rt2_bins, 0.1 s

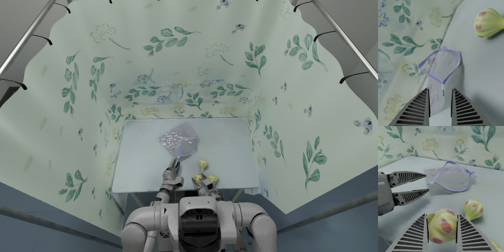R 299 -37 100, 78 34 -53, 40 -92 0, 54. L 428 91 67, 92 -27 -28, -37 -38 -85, 42. Camera -156 47 1321, 57 -3 -82, -4 -100 1

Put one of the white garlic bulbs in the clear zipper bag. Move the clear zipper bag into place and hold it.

0 128 128 128 128 128 128 178 128 129 128 129 128 131 163
